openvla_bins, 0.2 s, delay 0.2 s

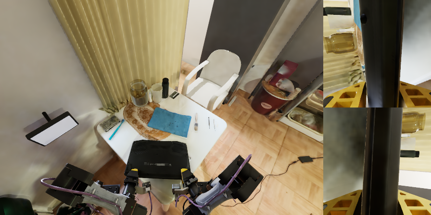R 115 358 753, -42 -48 77, -5 -83 -55, 26. L -139 356 747, 16 -46 87, -3 88 47, 26. Camera 888, 0 -63 -78

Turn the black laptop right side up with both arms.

130 128 130 114 119 146 23 125 129 130 138 118 136 33
